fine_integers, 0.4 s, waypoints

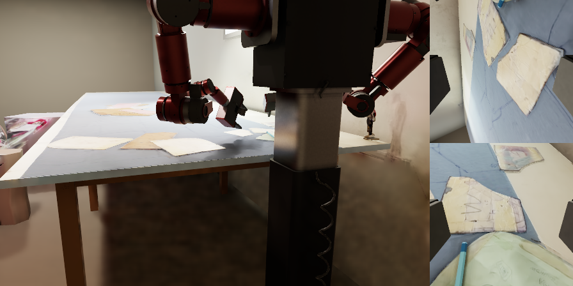R 462 -172 106, 77 -31 -55, -30 -95 12, 78. L 469 12 86, 49 -70 -53, -30 43 -85, 78. Camera -811 572 273, 92 -32 -21, -32 -95 0
46162,-17202,10645,25468,-3060,13348,7800,46851,1173,8648,-7541,23995,-13374,7778

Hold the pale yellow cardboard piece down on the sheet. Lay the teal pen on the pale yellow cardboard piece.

42859,-11636,5685,26816,-3335,13708,7759,46845,1169,8655,-7557,23979,-13400,7762
